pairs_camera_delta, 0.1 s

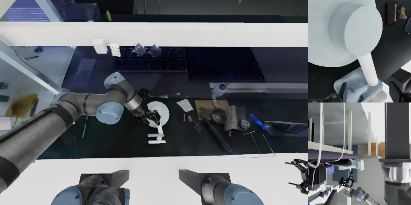R 667 352 612, -96 -12 26, -22 89 -40, 88. L -4 112 649, 49 64 59, 82 -10 -57, 65. Camera 746, 1 -42 -91

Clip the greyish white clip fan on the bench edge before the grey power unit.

R: position x=+0 y=+0 z=+0 rotation rx=+0.1 ry=+0.0 rz=+0.0 | L: position x=+25 y=+32 z=+29 rotation rx=+0.0 ry=-0.8 rz=+0.4 grip=-1
